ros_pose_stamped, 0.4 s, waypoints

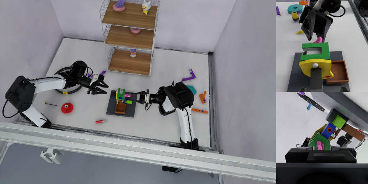R 268 -60 100, -5 100 0, -85 -4 -53, 34. L 251 94 169, 0 -90 -43, -100 1 -2, 37. Camera -390 -180 1202, 53 7 -84, 15 -99 1
right_pose: {position: {x: 0.2680, y: -0.0600, z: 0.1003}, orientation: {x: -0.628, y: 0.327, z: 0.357, w: 0.609}}
right_gripper: {position: 0.0337}
left_pose: {position: {x: 0.2506, y: 0.0938, z: 0.1687}, orientation: {x: 0.590, y: -0.604, z: 0.384, w: 0.373}}
left_gripper: {position: 0.0372}

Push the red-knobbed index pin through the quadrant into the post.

right_pose: {position: {x: 0.2692, y: -0.0679, z: 0.1063}, orientation: {x: -0.632, y: 0.312, z: 0.340, w: 0.623}}
right_gripper: {position: 0.0335}
left_pose: {position: {x: 0.1952, y: 0.1259, z: 0.1387}, orientation: {x: 0.681, y: -0.577, z: 0.317, w: 0.320}}
left_gripper: {position: 0.0379}
